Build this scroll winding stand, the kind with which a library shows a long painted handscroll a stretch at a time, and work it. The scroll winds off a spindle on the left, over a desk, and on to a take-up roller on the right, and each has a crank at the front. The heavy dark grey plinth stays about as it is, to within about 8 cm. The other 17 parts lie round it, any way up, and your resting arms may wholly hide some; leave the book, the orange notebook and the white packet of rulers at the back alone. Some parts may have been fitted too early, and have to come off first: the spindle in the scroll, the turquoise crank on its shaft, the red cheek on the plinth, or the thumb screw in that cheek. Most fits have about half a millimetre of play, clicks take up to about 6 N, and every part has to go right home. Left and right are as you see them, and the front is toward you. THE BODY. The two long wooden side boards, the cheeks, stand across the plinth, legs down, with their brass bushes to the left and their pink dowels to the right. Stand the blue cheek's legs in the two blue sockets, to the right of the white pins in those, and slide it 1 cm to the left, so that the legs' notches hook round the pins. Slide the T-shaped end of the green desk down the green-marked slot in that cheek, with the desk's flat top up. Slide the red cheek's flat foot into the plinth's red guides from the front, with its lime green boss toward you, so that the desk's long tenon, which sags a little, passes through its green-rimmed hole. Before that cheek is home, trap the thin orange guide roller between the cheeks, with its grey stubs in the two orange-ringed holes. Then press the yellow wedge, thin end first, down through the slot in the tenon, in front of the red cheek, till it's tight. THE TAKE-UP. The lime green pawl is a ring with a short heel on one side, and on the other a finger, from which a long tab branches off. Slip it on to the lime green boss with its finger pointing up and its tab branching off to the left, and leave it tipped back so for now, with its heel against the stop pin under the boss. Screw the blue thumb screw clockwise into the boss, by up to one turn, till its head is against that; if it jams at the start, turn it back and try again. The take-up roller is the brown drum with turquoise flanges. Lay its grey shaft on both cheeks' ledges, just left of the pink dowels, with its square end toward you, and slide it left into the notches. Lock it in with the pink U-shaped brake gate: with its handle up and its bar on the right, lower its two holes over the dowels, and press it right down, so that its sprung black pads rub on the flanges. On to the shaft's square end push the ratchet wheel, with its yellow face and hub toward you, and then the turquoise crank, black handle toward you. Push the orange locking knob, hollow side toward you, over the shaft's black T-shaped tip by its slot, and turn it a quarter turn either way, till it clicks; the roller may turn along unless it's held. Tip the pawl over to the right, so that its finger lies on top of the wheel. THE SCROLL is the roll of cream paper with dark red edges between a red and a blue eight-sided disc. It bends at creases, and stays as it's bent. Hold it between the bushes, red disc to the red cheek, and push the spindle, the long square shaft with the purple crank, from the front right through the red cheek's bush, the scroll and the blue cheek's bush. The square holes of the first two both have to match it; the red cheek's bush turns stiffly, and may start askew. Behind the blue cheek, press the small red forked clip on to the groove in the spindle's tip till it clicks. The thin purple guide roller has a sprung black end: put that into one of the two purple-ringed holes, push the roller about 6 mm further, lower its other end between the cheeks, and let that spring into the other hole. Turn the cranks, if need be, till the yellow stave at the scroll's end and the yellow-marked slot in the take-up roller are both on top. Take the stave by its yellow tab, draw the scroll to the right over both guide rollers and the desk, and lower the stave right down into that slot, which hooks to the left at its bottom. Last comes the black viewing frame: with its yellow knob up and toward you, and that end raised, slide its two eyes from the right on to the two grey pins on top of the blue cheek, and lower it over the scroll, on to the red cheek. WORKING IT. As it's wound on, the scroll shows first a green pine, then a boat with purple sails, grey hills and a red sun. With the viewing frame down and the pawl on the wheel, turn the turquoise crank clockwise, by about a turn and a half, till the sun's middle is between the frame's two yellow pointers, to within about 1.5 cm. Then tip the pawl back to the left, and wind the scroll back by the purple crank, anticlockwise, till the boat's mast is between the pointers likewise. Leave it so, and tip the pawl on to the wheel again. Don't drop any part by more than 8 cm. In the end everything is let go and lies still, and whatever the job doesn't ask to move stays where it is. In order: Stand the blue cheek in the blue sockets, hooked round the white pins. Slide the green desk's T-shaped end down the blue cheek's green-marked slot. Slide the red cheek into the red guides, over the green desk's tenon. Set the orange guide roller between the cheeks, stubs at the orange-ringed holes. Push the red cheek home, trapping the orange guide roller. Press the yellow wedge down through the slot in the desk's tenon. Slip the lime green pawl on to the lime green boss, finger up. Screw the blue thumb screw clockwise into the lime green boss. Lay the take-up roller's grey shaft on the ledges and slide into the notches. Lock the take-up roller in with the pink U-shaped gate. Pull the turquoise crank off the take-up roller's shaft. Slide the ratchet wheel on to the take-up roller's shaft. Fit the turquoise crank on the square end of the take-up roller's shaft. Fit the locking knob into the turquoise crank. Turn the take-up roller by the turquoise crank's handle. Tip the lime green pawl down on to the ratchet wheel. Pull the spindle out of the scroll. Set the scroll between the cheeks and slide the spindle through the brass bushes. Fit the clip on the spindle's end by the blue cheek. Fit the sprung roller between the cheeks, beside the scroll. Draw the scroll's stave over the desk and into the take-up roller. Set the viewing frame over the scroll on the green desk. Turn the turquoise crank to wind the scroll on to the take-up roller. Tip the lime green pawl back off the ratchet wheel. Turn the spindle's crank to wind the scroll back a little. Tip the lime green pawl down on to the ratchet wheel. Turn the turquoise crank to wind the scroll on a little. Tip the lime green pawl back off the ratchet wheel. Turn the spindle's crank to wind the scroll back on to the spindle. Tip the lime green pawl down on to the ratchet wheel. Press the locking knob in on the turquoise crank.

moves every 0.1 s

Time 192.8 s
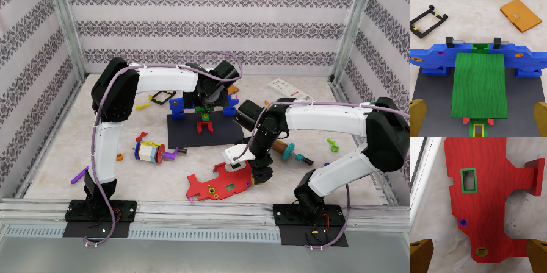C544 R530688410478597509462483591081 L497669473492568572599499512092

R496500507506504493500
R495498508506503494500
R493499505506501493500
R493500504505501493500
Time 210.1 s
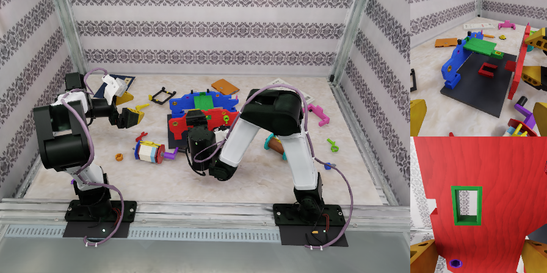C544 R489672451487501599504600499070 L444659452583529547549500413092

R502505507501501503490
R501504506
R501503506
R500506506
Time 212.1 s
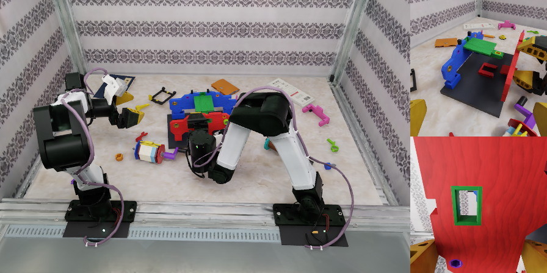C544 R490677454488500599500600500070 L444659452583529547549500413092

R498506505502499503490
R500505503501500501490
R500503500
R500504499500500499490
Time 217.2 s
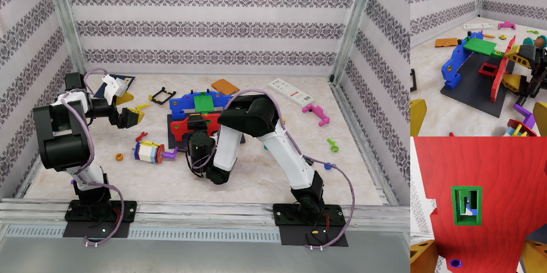C544 R489683460488499599501600501070 L444659452583529547549500413092

R499499505496500500490
R499499503498502500490
R499500501500504500490
R500500498502502501490
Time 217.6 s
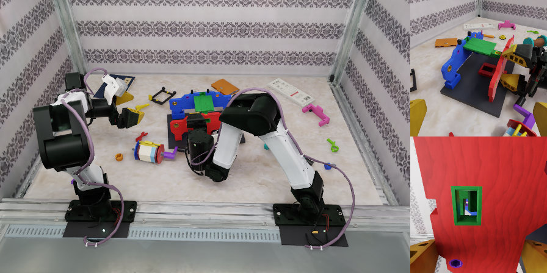C544 R489683461489501599501600500070 L444659452583529547549500413092

R501501497504500501490
R502500498502499501490
R502499499500500501490
R502500499
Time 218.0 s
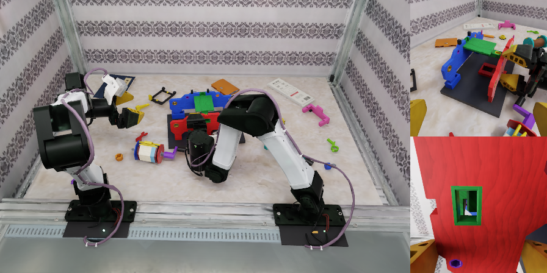C544 R489683461489499599501600501070 L444659452583529547549500413092

R502500499
R501500498
R501500498
R501500498
R502500499
R502500499
R502500499
R502500499
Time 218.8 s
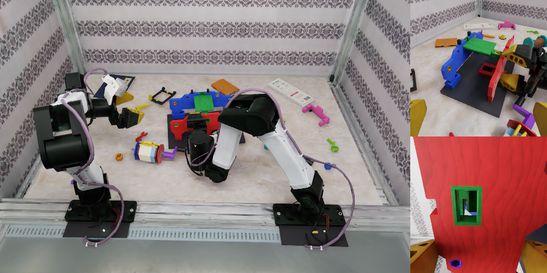C544 R489683461489500599501600501070 L444659452583529547549500413092

R502500499
R502500499
hold
hold
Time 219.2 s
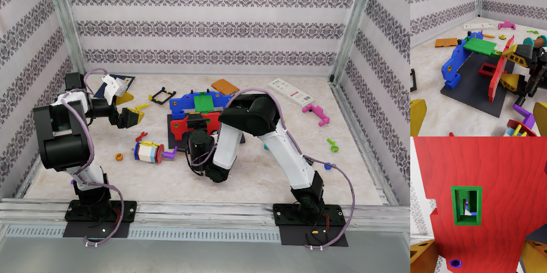C544 R489683461488500599501600500070 L444659452583529547549500413092

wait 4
R500499500
R499499500
R499499500500500501525
R498499500500499501525
R499499500500500500522
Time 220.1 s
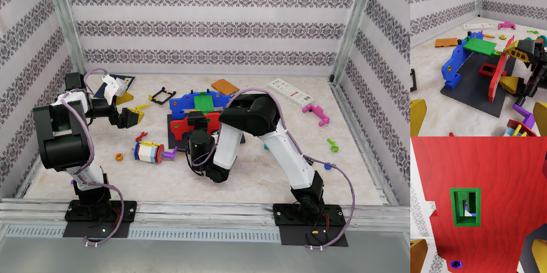C544 R489683461488500599499600500092 L444659452583529547549500413092

R498498500
hold
R498499500
R498499500
R498499500
R502498494501501500500
R505496488501502501500
R507497485501503500500
R509497485500504499500
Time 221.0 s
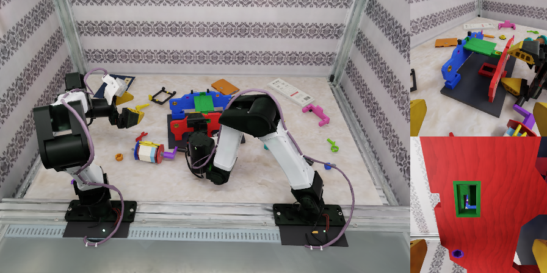C544 R489683458488500599500600500093 L444659452583529547549500413092

R510495487500504499500
R510492488501504500500
R508490489501504501500
R507491492501503501500
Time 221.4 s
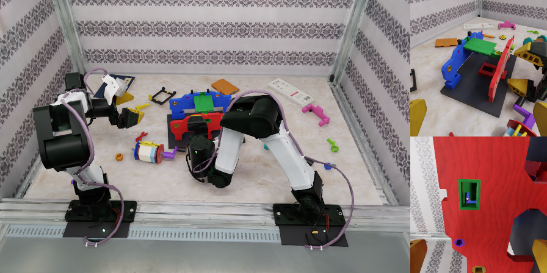C544 R490683454489501599502600499093 L444659452583529547549500413092

R504491494
R503491495501501502500
R500491494501499502500
R499491493501498502500
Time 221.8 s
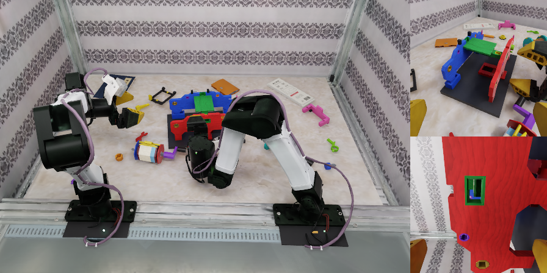C544 R490682453489501599502600499093 L444659452583529547549500413092

R500492495
R500493497
R501494498
R501495499
R501494499
R501494499
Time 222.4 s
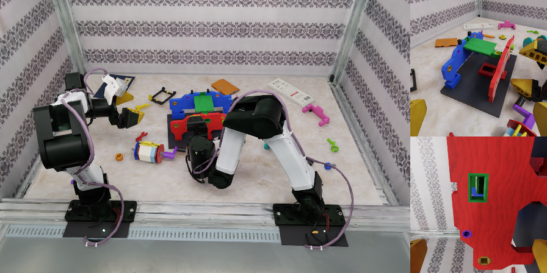C544 R489681452488501599502600499093 L444659452583529547549500413092

R501495499
R501496499
R500498499
R500497499
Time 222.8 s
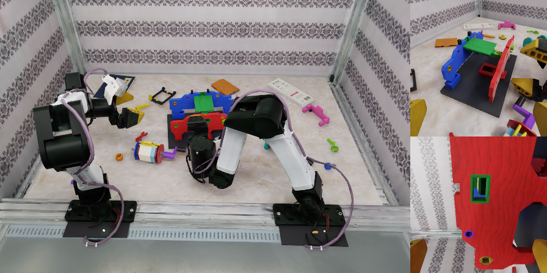C544 R490680452488501599502600499093 L444659452583529547549500413092

R500497500
R500497500
hold
hold
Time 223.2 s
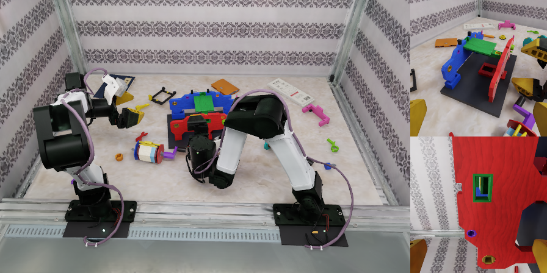C544 R490680452488500599500600500093 L444659452583529547549500413092

hold
hold
hold
R505499491499499499460
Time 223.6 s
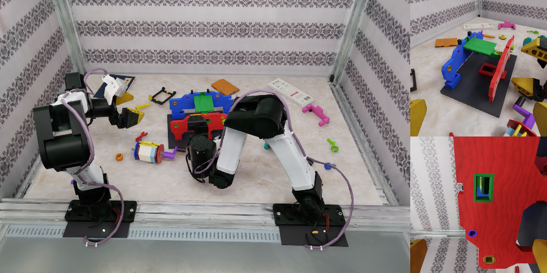C544 R490680452487500599501600500084 L444659452583529547549500413092

R510497483499498497460
R521490487496494492464
R530486498493492487485
R526489506493493487492
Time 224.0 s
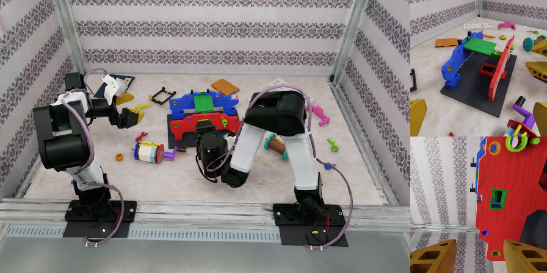C544 R497672448482502598505600499040 L444659452583529547549500413092

R525495511491491484500
R525506510488487479500
R520513507489489480500
R521510507489488479500
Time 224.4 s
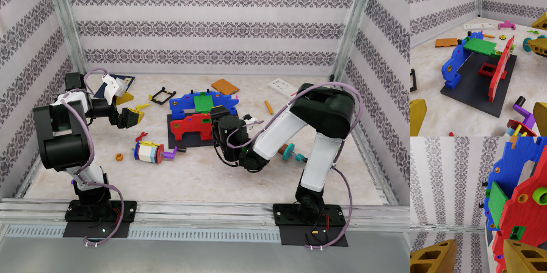C544 R507665452477509597514599495040 L444659452583529547549500413092

R521513507487485476500
R529512509486483473500
R534507510485483473500
R530514508483481471500
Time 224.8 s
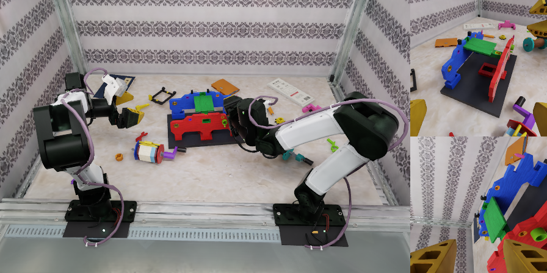C544 R519661456470520593531594490040 L444659452583529547549500413092

R526519508481479470500
R523515510482478471500
R522512510482477473500
R521512510483476475500
